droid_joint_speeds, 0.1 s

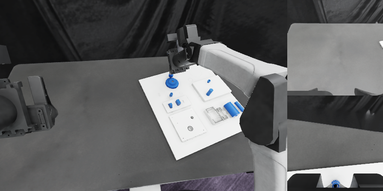R joints 6 137 116 -31 0 0, 573 -190 46, 60 6 -80, 11 -99 0, 12. L joints 0 71 71 -43 1 1, 330 246 232, 73 -1 -68, -3 -100 -1, 74. Camera 157 40 536, 53 -13 -84, -17 -98 4

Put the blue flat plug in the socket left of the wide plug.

[0.00, -0.05, -0.28, 0.31, 0.01, 0.00, 1.00, 0.00, 0.00, 0.00, 0.00, 0.00, 0.00, 0.00]
